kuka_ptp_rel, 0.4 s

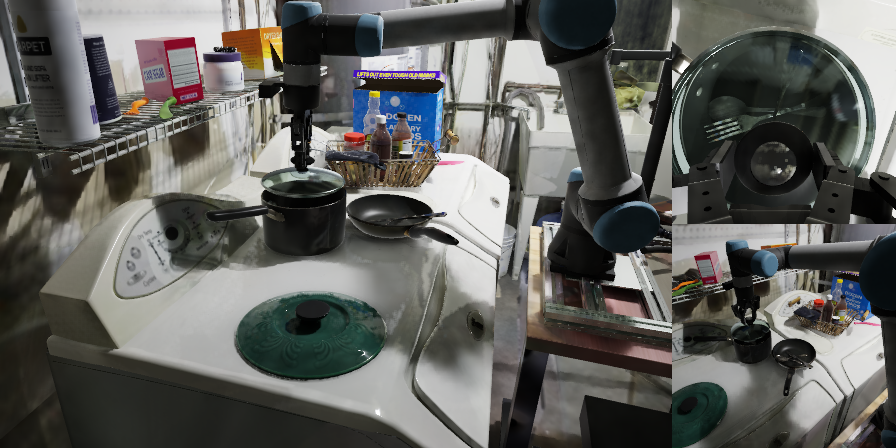R joints -166 -68 74 -98 -93 -1, 609 274 187, 3 -4 -100, 25 -97 5, 51. Camera 182 1233 467, 32 -87 -38, -94 -34 0

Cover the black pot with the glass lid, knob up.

PTP_REL {A1 -0.07, A2 0.39, A3 2.93, A4 -3.34, A5 0.00, A6 -0.07}
GRIP(10.6)
